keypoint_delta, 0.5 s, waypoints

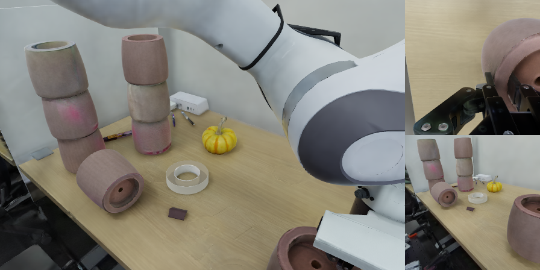R 219 376 211, 2 100 1, -81 1 59, 22. Camera 556, 0 52 85, 100 0 0

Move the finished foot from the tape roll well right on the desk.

R532517442476500510512499484
